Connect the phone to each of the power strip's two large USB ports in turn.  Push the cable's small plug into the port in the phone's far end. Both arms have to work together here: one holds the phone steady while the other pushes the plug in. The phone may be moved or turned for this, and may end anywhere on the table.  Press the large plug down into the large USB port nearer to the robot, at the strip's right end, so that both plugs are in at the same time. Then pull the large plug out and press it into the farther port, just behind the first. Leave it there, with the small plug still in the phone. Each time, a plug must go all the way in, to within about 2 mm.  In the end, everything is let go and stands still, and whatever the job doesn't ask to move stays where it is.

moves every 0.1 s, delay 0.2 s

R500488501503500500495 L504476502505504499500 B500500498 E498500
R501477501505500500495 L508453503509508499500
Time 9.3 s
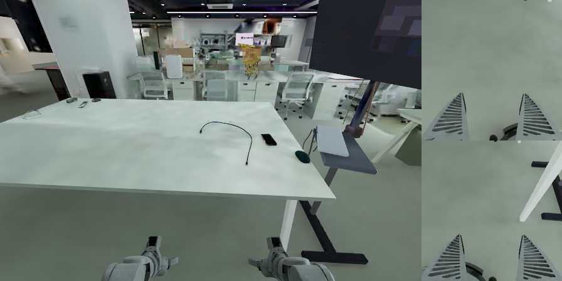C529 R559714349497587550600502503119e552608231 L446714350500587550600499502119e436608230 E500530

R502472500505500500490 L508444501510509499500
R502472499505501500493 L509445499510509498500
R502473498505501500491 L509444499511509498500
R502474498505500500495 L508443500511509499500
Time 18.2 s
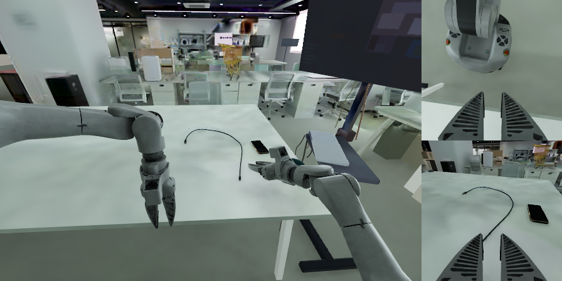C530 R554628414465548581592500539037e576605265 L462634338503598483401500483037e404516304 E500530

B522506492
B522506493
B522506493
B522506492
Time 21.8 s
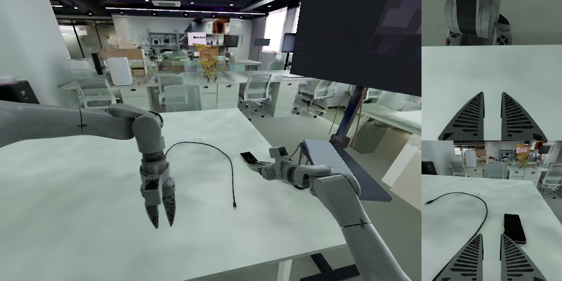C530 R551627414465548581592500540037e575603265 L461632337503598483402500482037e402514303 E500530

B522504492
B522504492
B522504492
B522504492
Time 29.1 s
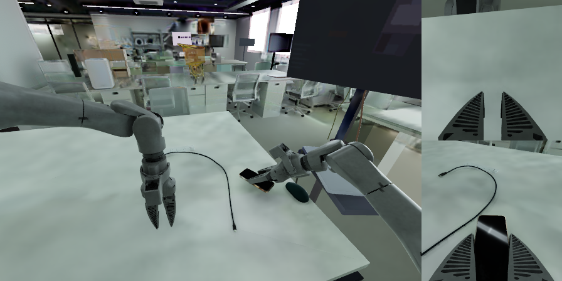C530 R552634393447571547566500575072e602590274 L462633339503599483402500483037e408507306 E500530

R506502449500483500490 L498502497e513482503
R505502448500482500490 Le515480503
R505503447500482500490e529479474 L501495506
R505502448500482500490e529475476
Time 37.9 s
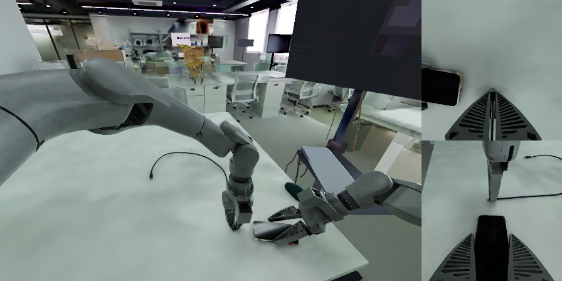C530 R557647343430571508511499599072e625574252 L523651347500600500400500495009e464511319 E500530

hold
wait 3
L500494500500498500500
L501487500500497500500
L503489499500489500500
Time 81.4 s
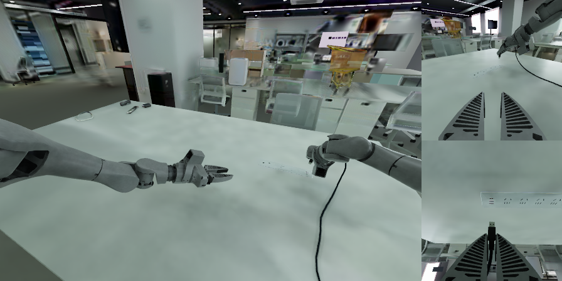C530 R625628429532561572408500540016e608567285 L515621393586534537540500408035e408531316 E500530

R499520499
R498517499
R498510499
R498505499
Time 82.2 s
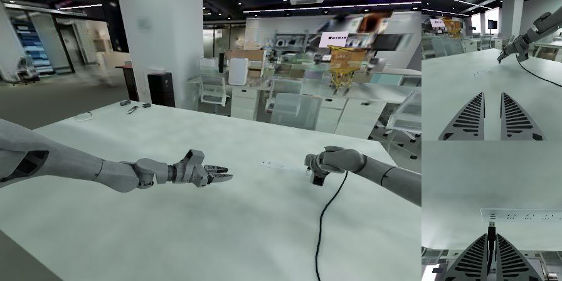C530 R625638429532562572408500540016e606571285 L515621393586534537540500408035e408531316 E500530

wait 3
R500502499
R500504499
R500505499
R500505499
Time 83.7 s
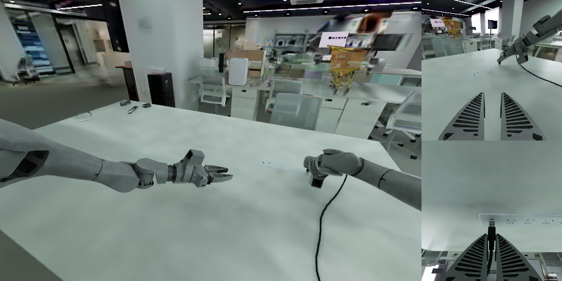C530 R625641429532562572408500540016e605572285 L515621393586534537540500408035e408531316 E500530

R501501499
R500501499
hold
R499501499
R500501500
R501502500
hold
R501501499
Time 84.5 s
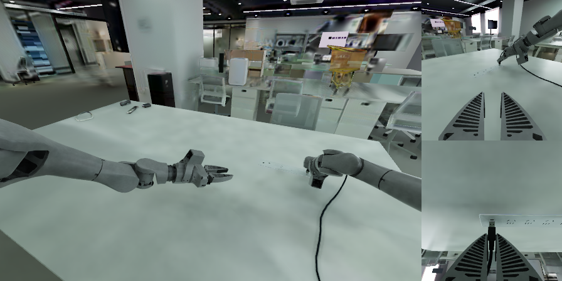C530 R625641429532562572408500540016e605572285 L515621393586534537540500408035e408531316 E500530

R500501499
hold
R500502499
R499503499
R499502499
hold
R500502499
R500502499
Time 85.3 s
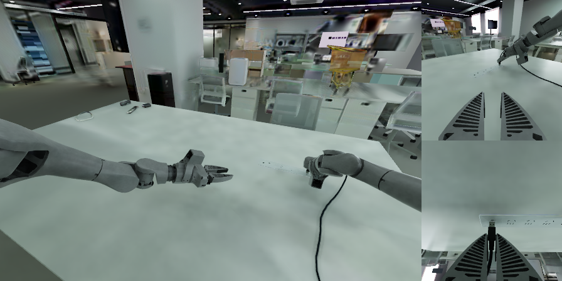C530 R625642429532561572408500540016e605572285 L515621393586534537540500408035e408531315 E500530

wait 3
R500502500
R500503499
R500504499
R500505499
R500505499
R500506499
R500506499
R500507499
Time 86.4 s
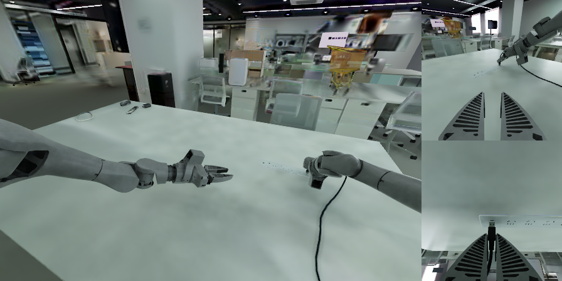C530 R625642429532561572409500540016e605572285 L515621393586534537540500408035e408531316 E500530

R500508498
R500508498
R500508498
R500507497
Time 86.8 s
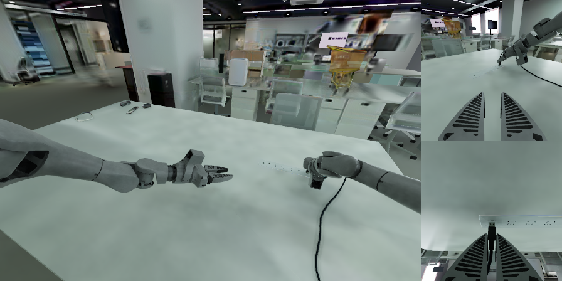C530 R625642430532561573409500540016e605573285 L515621393586534537540500408035e408531316 E500530

R500507497
R500507497
R500507497
R501507497
R501507497
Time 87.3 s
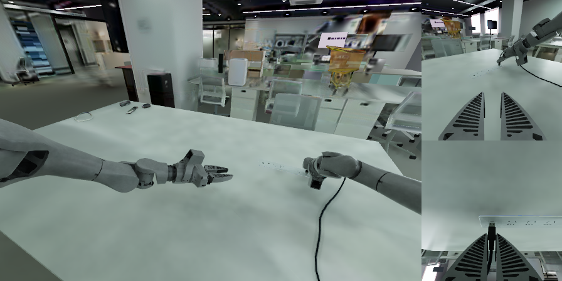C530 R624643430532560573408500540016e604573285 L515621393586534538540500408035e408531316 E500530

R500507497
R500507497
R500507497
R500506497
R500506497
R500507497
R500507497
R500508498
R500508498
R501509498
R501508498
R500508498
R500508497
R500507497
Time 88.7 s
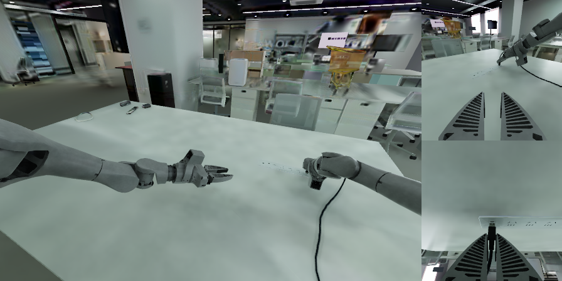C530 R625643430532560573408500540016e604573285 L515621393586534537540500408035e408531316 E500530

R500507497
R501507497
R502506498
R502505498
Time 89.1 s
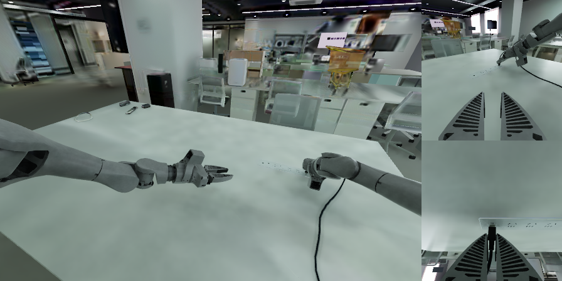C530 R624644430532561573408500540016e604573285 L515621393586534537540500408035e408531316 E500530

R501505498
R501505498
R501505498
R500505498
R500505498
R500505498
R500505498
R500505498
R500502499
R500499500
R500498500
R500497502
R500496503
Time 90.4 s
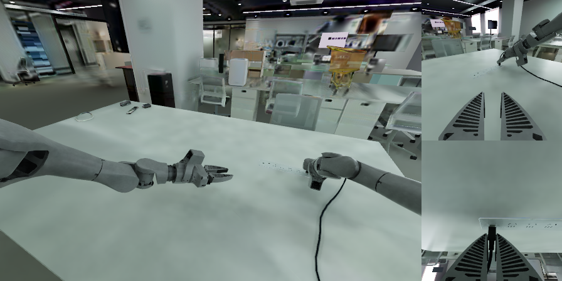C530 R625644429532561572408501540016e604573286 L515621393586534538540500408035e408531316 E500530

R500494503
R500493503
R500492503
R500490503
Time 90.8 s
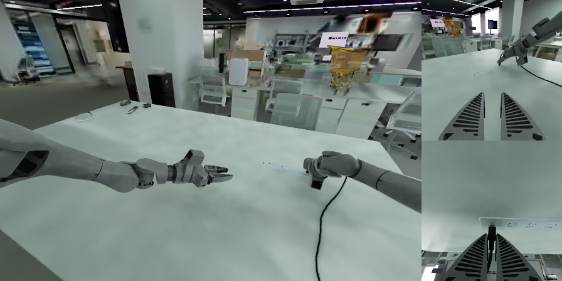C530 R625643429532562572408501540016e604572286 L515621393586534537540500408035e408531316 E500530

R500489503
R500489503
R500490502
R501491502
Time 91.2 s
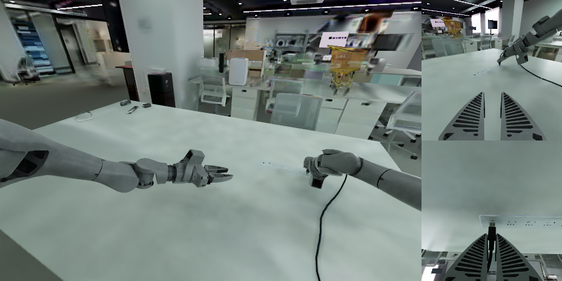C530 R625642429532562571408501540016e605572286 L515621393586534537540500408035e408531316 E500530

R501492503
R501494503
R500494503
R500494503
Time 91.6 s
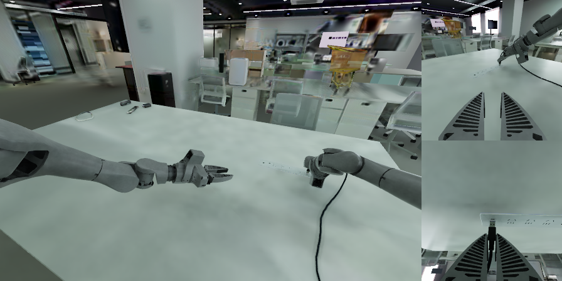C530 R625641428532562571408501540016e605571285 L515621393586534537540500408035e408531316 E500530

R501494503
R501496502
R500497502
hold
hold
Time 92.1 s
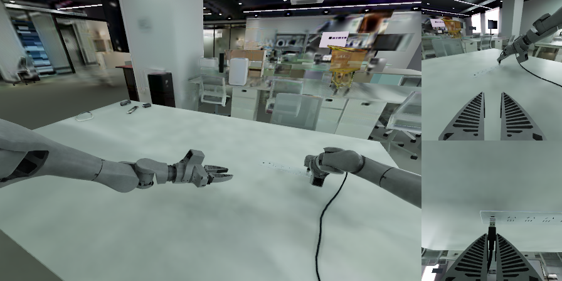C530 R625640429532562572408501540016e606571286 L515621393586534537540500408035e408531316 E500530

hold
hold
R500501502
R501501504
R501503504
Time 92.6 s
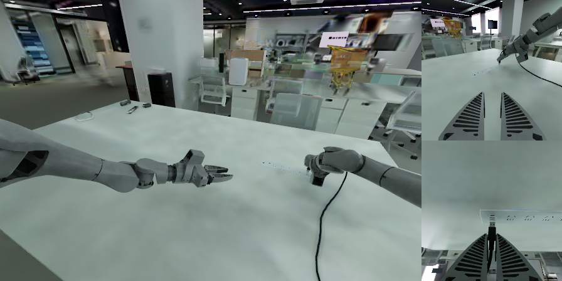C530 R625639429532562572408500540016e605571286 L515621393586534537540500408035e408531316 E500530

R501504503
R500504501
R500502500
hold
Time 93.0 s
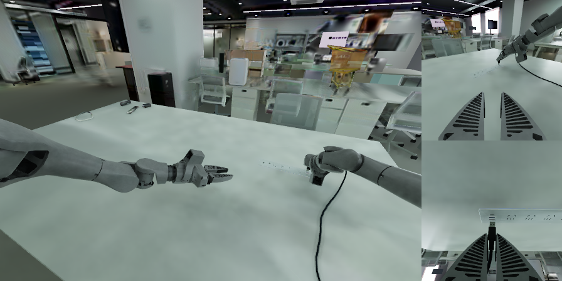C530 R626640431532562572409500540016e604571287 L515621393586534537540500408035e408531316 E500530

hold
hold
hold
hold
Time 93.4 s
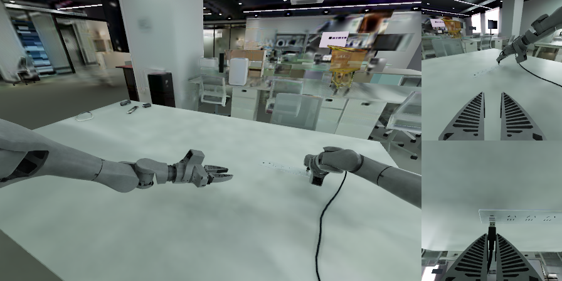C530 R626640431532562572408500540016e604571287 L515621393586534537540500408035e408531316 E500530

R501501500
R502502501
R501503500
R500503500
R500503500
R500503500
R500502500
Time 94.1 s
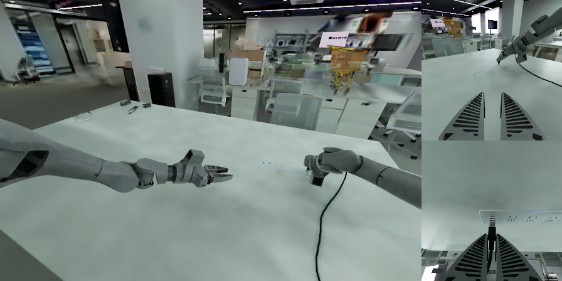C530 R626641431532562572408500540016e604572287 L515621393586534537540500408035e408531316 E500530

R499502500
R500502500
R502502499
R501502499
hold
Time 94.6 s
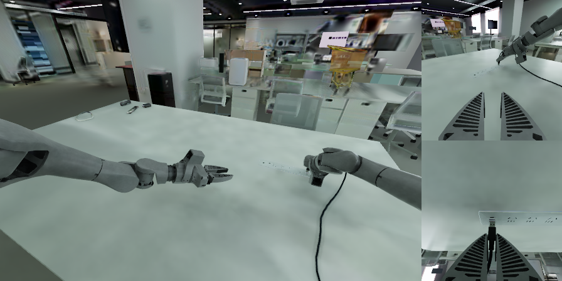C530 R626641431532562572408500540016e604572287 L515621393586534537540500408035e408531315 E500530

R500501499
R500501500
hold
R501502500
R502502499
R502502499
R501502499
R500502499
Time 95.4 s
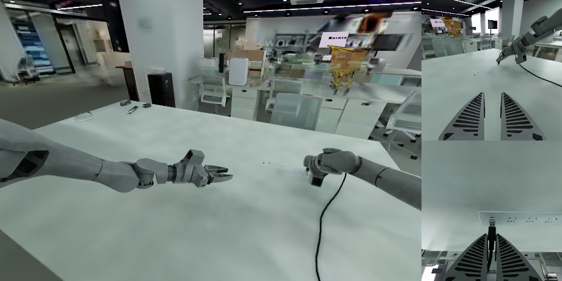C530 R626641431532561572408500540016e604572287 L515621393586534537540500408035e408531316 E500530

R500503499
R500503499
R500503499
R500503499
R500503499
R500503499
R500503498
R500503498
R500503498
R500503498
R500503498
R500503498
R500503499
R501503499
R500502499
R500501499
R500499499
R501499499
R502500499
hold
R501501500
R500501500
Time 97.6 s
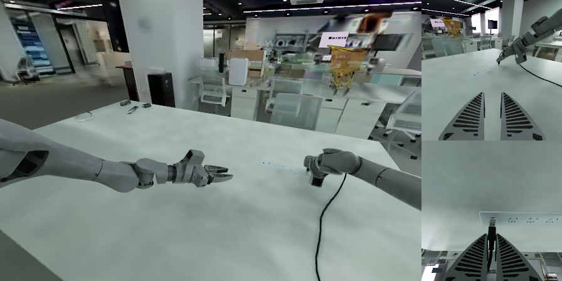C530 R626642431532561572408500540016e604572287 L515621393586534537540500408035e408531315 E500530

hold
R501501500
hold
R501501499
R500502499
hold
R499501500
R500501500
R501502500
hold
hold
hold
R500501500
R500502500
R500502500
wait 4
R499502500
R499503499
R500504499
R500505499
R499506499
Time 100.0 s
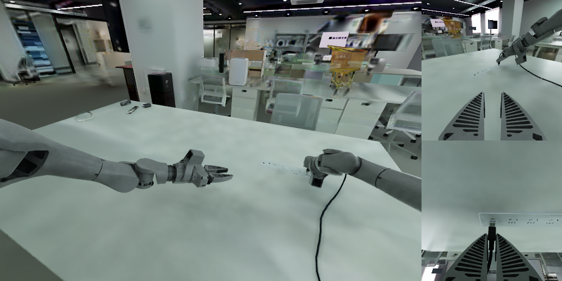C530 R626642431532561572408500540016e603572287 L515621393586534537540500408035e408531316 E500530

R499507499
R499507499
R500508498
R500507498
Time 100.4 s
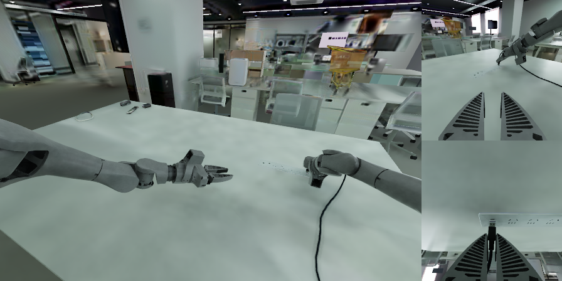C530 R626643431532561573409499540016e603572287 L515621393586534537540500408035e408531316 E500530

R500507498
R500507497
R500507497
R500506498
R500506498
R500506498
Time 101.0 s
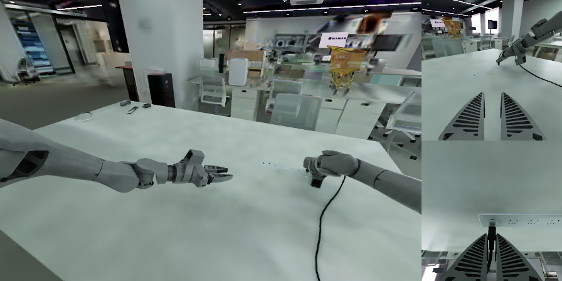C530 R626643432532561573409499540016e603573287 L515621393586534537540500408035e408531316 E500530

R500506497
R502506496
R502506497
R501506497
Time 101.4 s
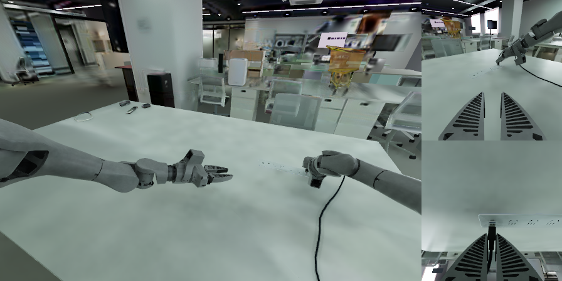C530 R625643432531561573408499540016e603573287 L515621393586534537540500408035e408531316 E500530

R501505497
R501505497
R500505497
R500505498
R500505498
R499505498
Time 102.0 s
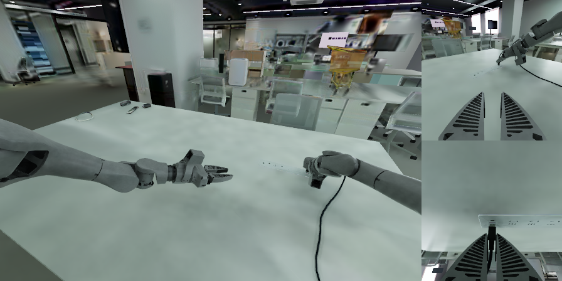C530 R626643432532561573408500540016e603573287 L515621393586534537540500408035e408531316 E500530

R499504498
R499504499
R499504499
R500504499
R500504499
R499504499
R499504499
R500504499
R500504499
R499503499
R499502499499500500504
R500501500
R500501500499500500527
R499502500500500500526
R498501501500500500517
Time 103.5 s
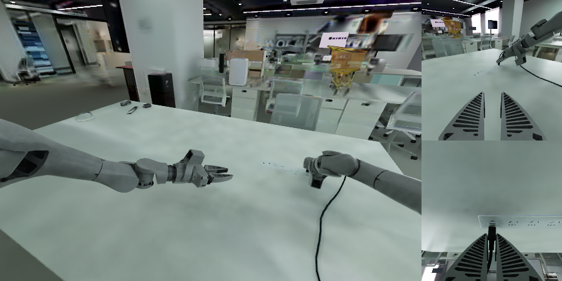C530 R626644431532561572409500540020e603573287 L515621393586534537540500408035e408531316 E500530

R498499502
R498499502
R498499502
R499500502
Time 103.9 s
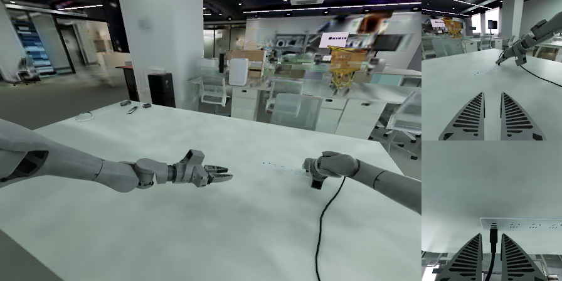C530 R627645431532562572409501541040e603573287 L515621393586534537540500408035e408531316 E500530

R499500501
hold
R499498498
R499497495
R497492489
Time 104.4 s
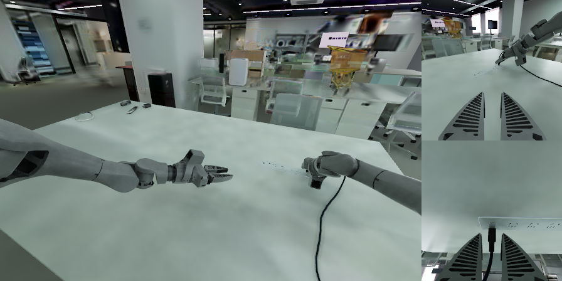C530 R626644431532562572408500540040e603573287 L515621393586534537540500408035e408531316 E500530

R496488484
R494483480
R494480477
R493475475
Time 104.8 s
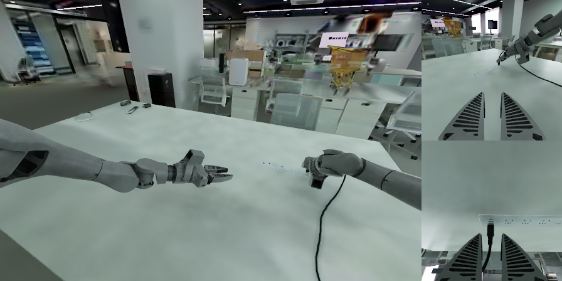C530 R623638425532562572408500540040e608570282 L515621393586534537540500408035e408531316 E500530

R493471474
R493469474
R493469474
R497482485
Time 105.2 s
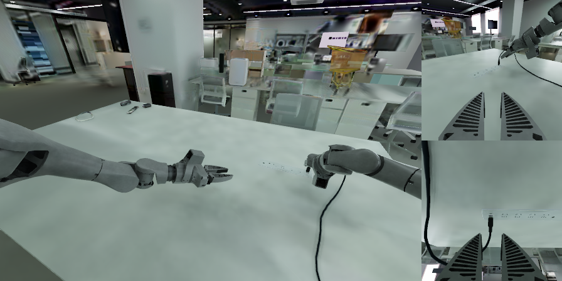C530 R618627415532562572408500540040e615565275 L515621393586534537540500408035e408531316 E500530

R501495495
R502500499
hold
hold
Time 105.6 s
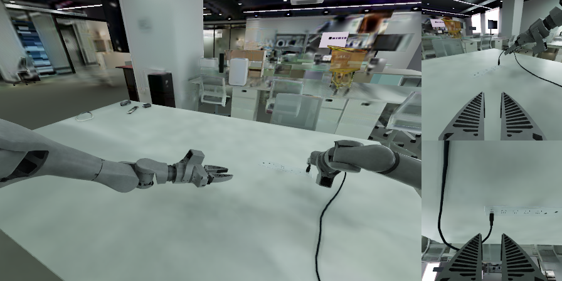C530 R617622411532562572408501540040e619562271 L515621393586534537540500408035e408531316 E500530

hold
hold
hold
hold
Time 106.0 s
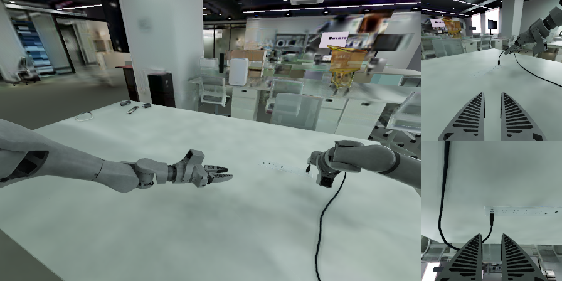C530 R617622411532562572408501540040e619562271 L515621393586534537540500408035e408531316 E500530

hold
hold
hold
hold
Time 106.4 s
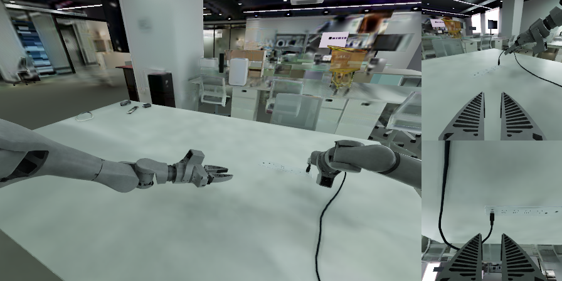C530 R617622411532562572409500540040e619562271 L515621393586534537540500408035e408531316 E500530

hold
hold
hold
hold
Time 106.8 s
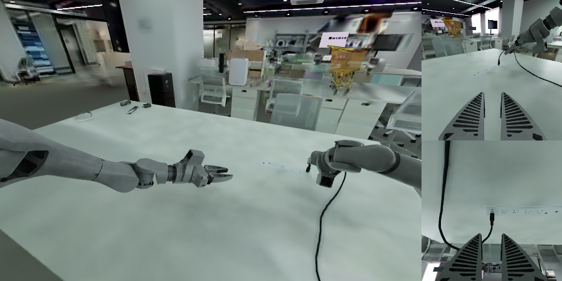C530 R617622411532562572409500540040e619562271 L515621393586534537540500408035e408531316 E500530

done
